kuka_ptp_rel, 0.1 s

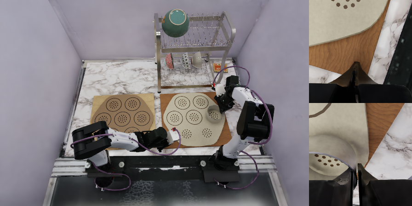R joints -11 97 62 -42 -3 -36, 302 -369 54, 21 2 -98, 42 -91 7, 5. L joints -72 91 31 19 0 0, 112 -38 31, 23 -73 -65, -95 -30 0, 0. Camera -165 40 972, 50 0 -87, -1 -100 0

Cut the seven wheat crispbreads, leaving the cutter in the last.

R: PTP_REL {A1 0.02, A2 0.22, A3 -0.48, A4 0.56, A5 0.00, A6 0.00}
R: GRIP(0.0)
